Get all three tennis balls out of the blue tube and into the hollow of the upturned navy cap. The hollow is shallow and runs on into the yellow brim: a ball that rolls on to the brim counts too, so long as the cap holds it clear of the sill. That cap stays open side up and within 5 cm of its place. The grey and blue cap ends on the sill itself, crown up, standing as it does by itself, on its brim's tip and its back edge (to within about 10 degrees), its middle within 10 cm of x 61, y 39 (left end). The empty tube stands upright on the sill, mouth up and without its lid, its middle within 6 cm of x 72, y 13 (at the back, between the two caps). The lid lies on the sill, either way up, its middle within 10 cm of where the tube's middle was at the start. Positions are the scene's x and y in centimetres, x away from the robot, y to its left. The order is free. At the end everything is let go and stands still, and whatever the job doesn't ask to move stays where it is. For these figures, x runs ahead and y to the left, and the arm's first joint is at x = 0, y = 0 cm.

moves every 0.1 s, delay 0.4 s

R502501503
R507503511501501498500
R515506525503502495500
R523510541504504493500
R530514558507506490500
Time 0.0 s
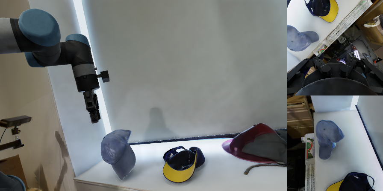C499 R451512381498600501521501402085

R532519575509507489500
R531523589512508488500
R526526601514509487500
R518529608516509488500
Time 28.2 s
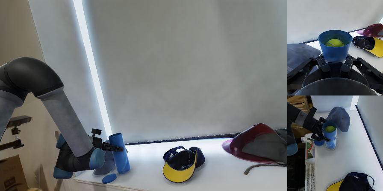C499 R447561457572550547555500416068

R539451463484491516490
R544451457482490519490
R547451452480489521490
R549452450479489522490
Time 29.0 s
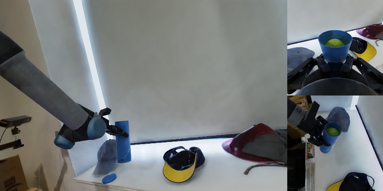C499 R460543445556571542563495423068

R550448448480488522490
R551448449480488522490
R547451453481489520490
R544454456483490519490
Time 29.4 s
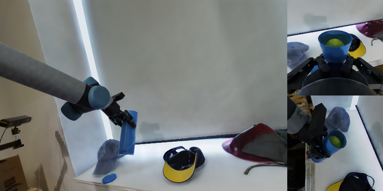C499 R472533433537587531572494430068

R535463465486492515490
R528471472489494512490
R519481482493496508490
R512488490496497505490
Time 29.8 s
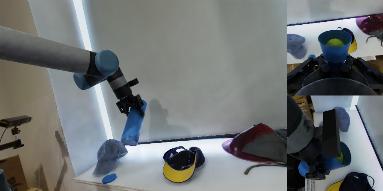C499 R486520420516597516579497439068

R507493495498498503490
R504496498
R503498499
R503499500
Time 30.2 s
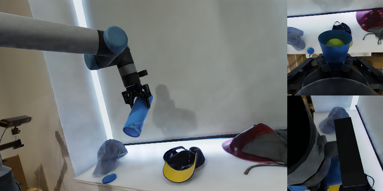C499 R492513414506600508582500443068

R502499500
hold
hold
hold
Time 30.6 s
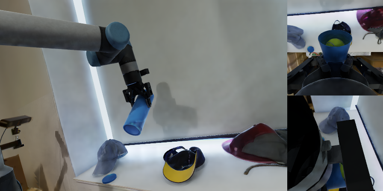C499 R492513413504600507583501444068

hold
R504509499498501501490
R513532496493502504490
R526565490487502508490
R536601482480503513490
R541631472474503517490
R532610475478502515490
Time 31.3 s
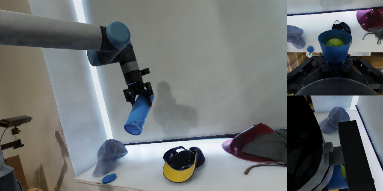C499 R493514413504600506583501444068

R528620469477501516490
R521620464477501517490
R514594471482500513490
R510590470483500513490
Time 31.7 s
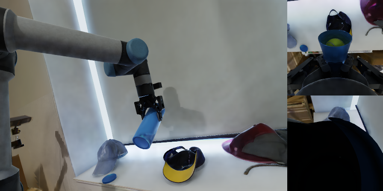C499 R501534410494600492582500442068

R505570475486500510490
R503549482490500507490
R501531488494500504490
R501517493497500502490
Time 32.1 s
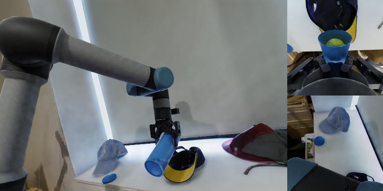C499 R507561403482595475581500442068

R500508496
R500504498
R499502498
R499502499
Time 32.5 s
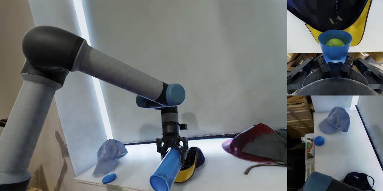C499 R508575398475591466581500442068

hold
hold
hold
hold
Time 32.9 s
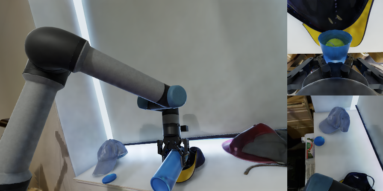C499 R508576397475591466581500442068

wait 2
R501500501496500503490
R503499503489500508490
R505498505482499513490
R505497506481498513490
R505497505484498511490
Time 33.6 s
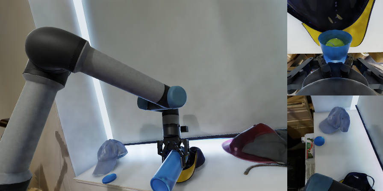C499 R508576397475590465581500442068

R503497504490499507490
R502498502494499504490
R501498502497500502490
R501498501
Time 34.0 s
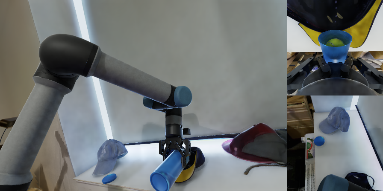C499 R508576398468583455582500442068

R501499502
R501499501
hold
hold
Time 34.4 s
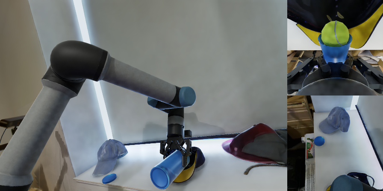C499 R509576398464578449582500443068

hold
hold
R491498506501495499490
R474496517501486499490
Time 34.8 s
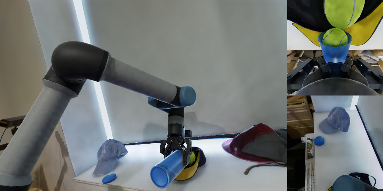C499 R509576398464578449582500443068

R465494522501482499490
R469494519500484500490
R478495513500488500490
R487496507500493500490
R493497503500496500490
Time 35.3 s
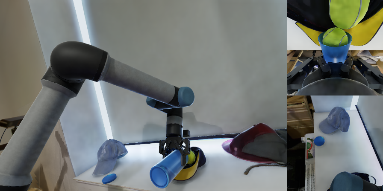C499 R507576400466578448584500446068

R496497501
R498498500
R499498500
hold
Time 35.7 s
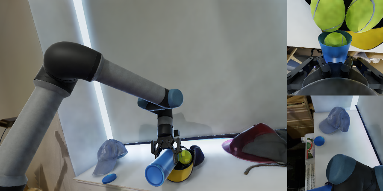C499 R501575404473578444590500456068

hold
hold
hold
hold
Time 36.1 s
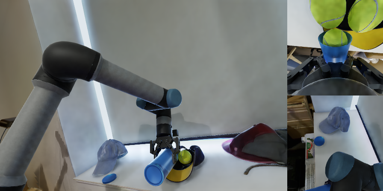C499 R500574404473578444590500457068

hold
R499502492499503501490
R497506476498509501490
R496508469497511502490
R496507472497510501490
R497505480498507501490
R498502489499504501490
R499501494
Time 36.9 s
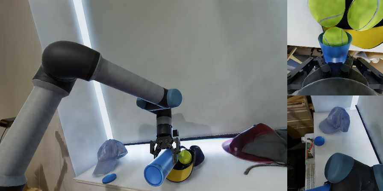C499 R500574402472578444589500455068

R500500497
hold
hold
hold
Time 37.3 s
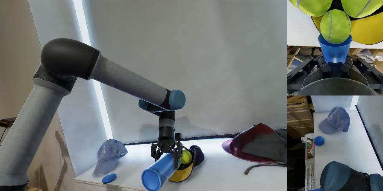C499 R499576397467577445586500449068

hold
hold
hold
hold
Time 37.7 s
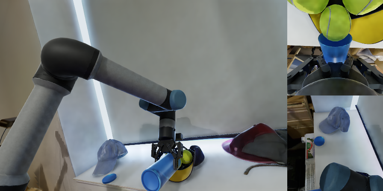C499 R499576396467576445586500449068

hold
R498498498
R496495496
R492488490500500499490
